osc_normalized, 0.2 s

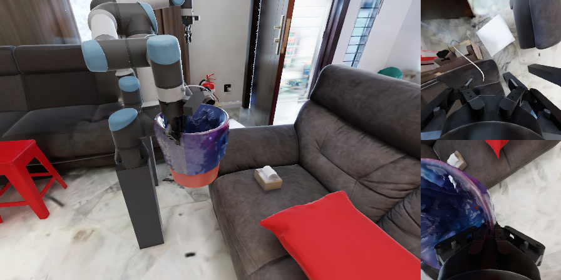R 196 -526 841, 7 11 -99, -54 -83 -13, 8. L 411 440 999, 0 0 -100, -33 -94 0, 85. Camera 141 -1109 1204, 22 82 -53, 96 -26 0

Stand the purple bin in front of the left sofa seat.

[-0.139, -0.179, -0.274, -0.001, -0.001, 0.028, 1.00, 0.000, 0.000, 0.000, 0.000, 0.000, 0.000, -1.00]
